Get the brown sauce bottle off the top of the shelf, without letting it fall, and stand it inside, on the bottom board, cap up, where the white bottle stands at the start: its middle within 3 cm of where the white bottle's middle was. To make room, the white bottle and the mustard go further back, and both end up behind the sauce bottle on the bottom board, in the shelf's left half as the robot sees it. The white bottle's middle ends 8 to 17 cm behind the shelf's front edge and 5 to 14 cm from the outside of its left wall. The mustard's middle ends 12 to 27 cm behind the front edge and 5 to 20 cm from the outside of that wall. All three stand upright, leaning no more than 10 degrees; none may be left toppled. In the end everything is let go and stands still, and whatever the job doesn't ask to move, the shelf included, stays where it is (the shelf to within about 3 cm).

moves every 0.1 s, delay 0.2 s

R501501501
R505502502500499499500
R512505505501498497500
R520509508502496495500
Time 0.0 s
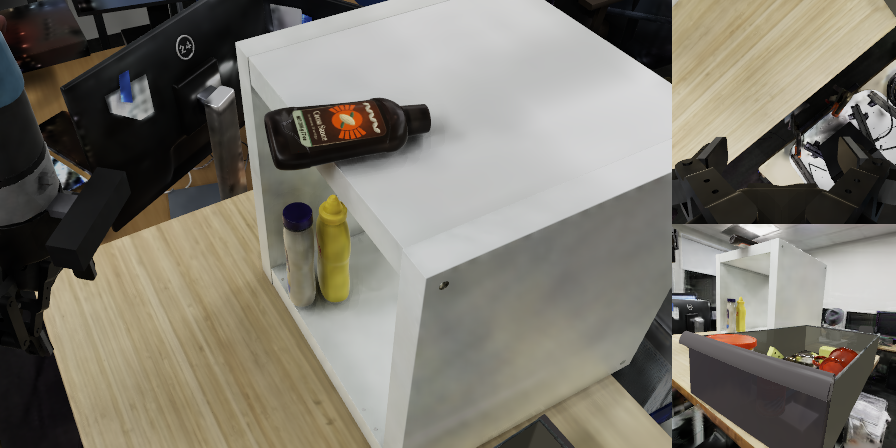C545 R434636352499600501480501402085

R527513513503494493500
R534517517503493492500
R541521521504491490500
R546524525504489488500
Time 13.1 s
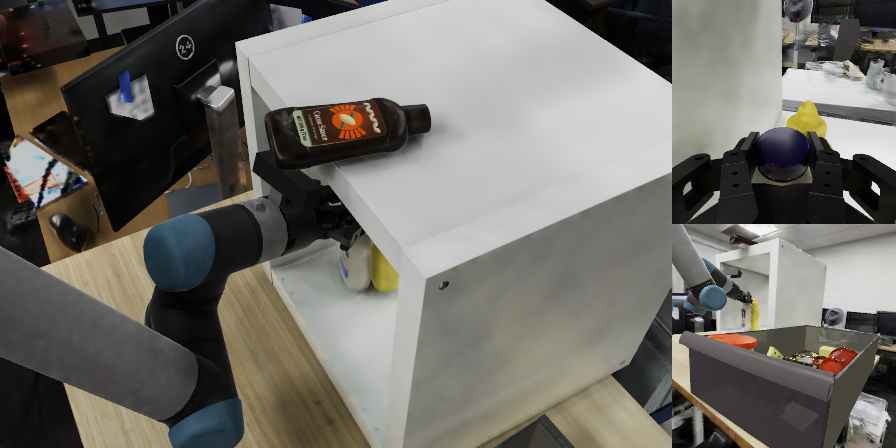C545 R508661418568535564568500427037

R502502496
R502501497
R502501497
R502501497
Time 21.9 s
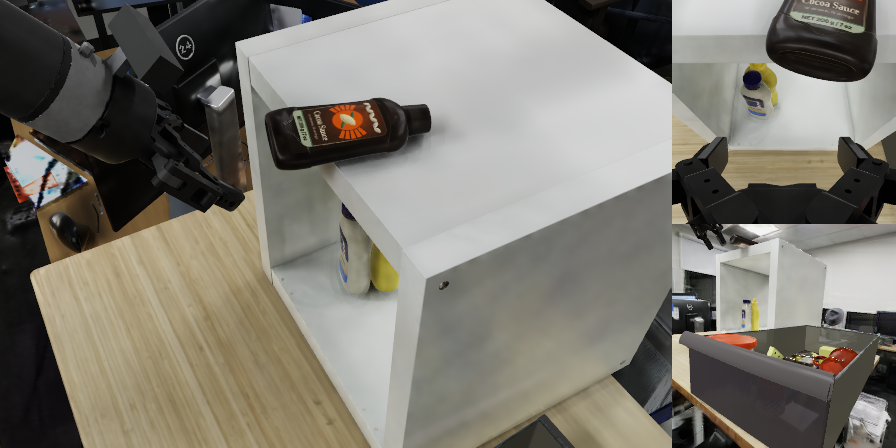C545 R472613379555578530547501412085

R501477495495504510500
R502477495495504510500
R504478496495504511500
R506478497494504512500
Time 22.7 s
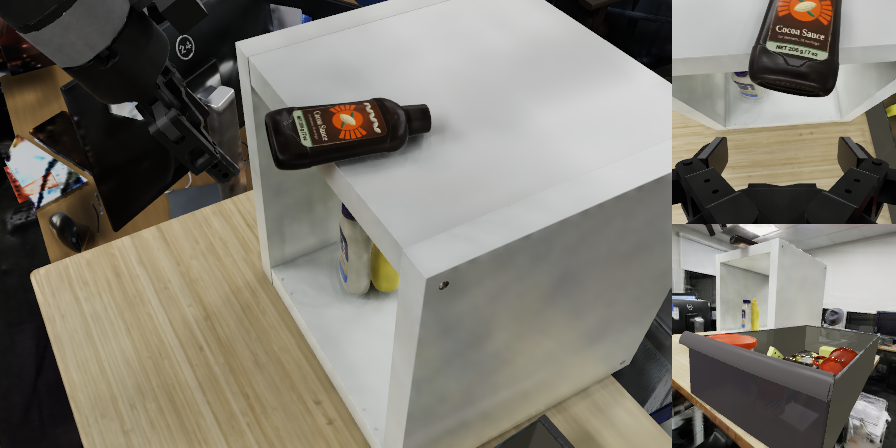C545 R473602375543588520541500409085

R516484502495504512500
R517485503495504513500
R519487504495504512500
R520489505495504512500
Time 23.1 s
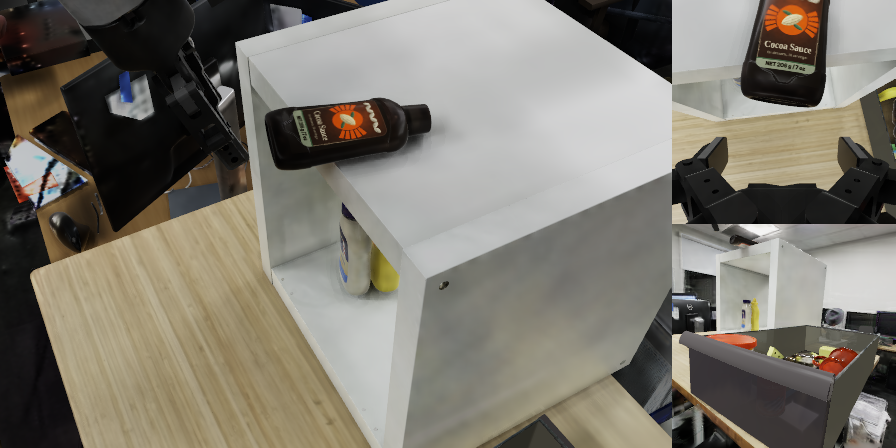C545 R476597375535593514536501407085

R521491505496504511500
R521492506496504511500
R522494507496503511500
R523496508496503510500
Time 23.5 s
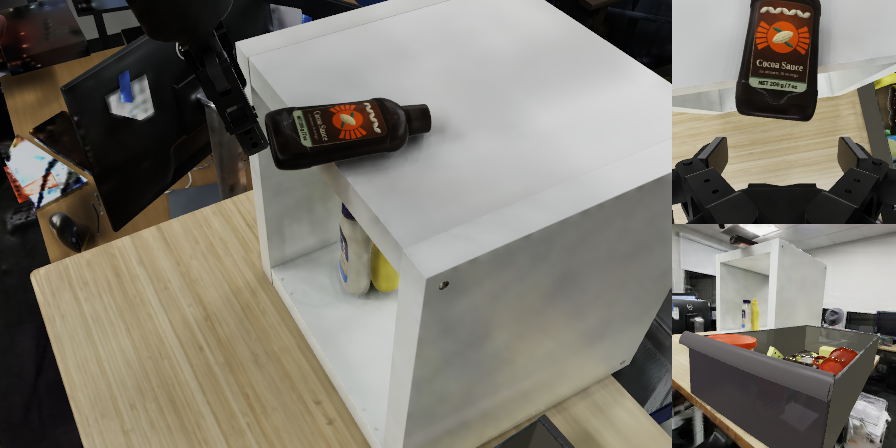C545 R481594375526596509533501406085

R523497508497503510500
R523498509497503509500
R523499509497502509500
R523500509497502509500
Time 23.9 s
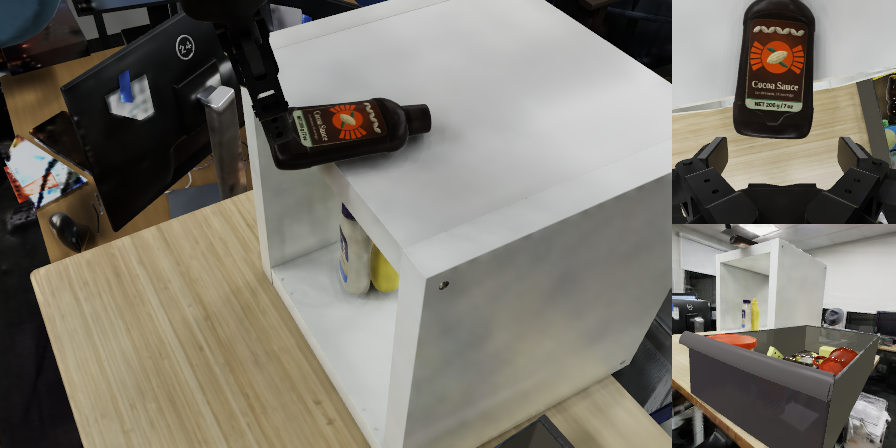C545 R486592376518598506530501405085

R522501509497502508500
R521502509497502508500
R520503509498502507500
R518503509498501506500
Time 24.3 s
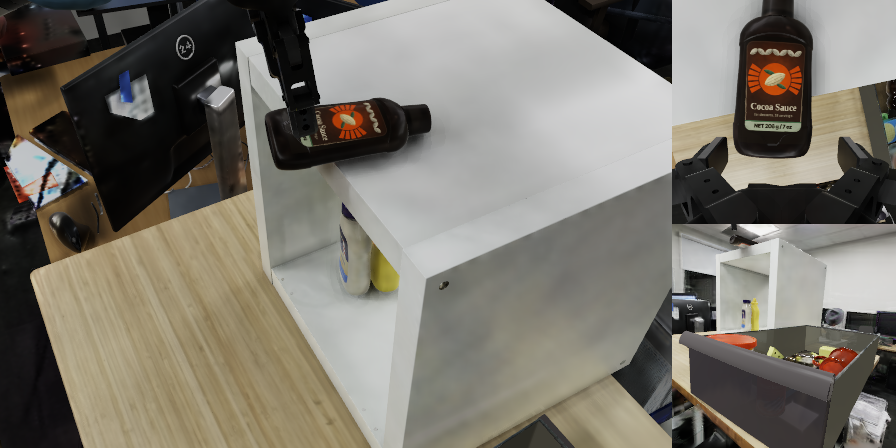C545 R491592378511599504528501404085

R517503508498501505500
R515503508499501505500
R514503507499501504500
R512503507499501504500
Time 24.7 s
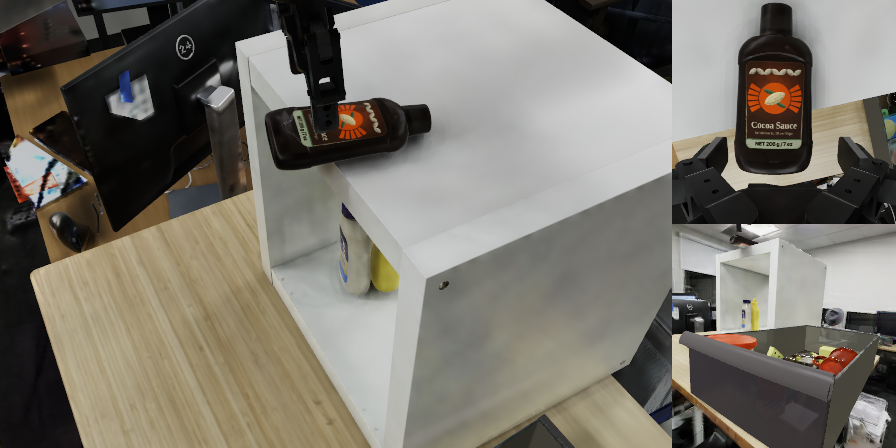C545 R496592379506600502526501403085

R511504507499501504500
R510504506499500503500
R509503506499500503500
R508503506
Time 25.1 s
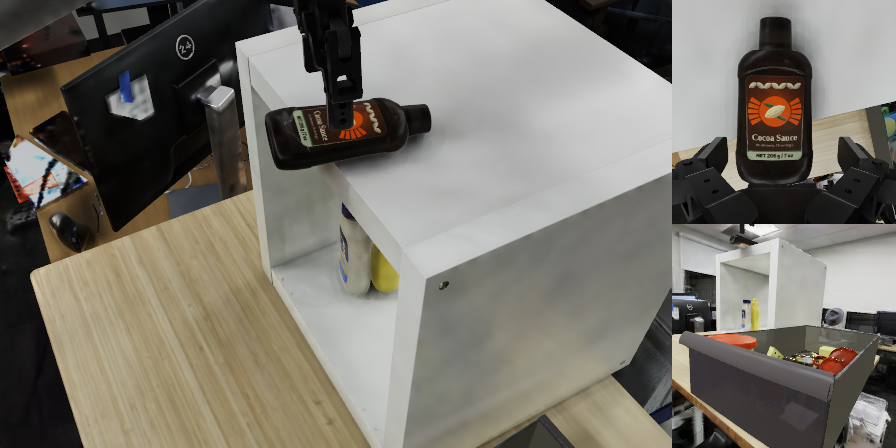C545 R499592380502600501525501403085

R507503506
R507503506499500502500
R506503505
R506503505
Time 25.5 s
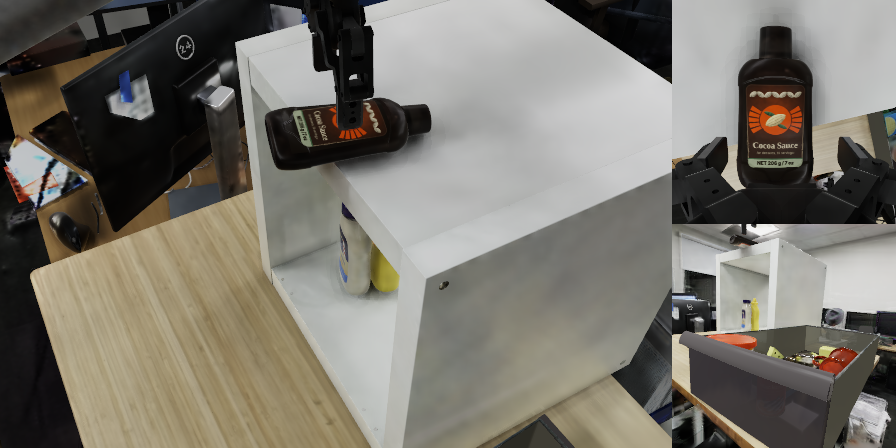C545 R500592381501600501525501403085

R505503505499500502500
R505504505
R505504505
R505504505
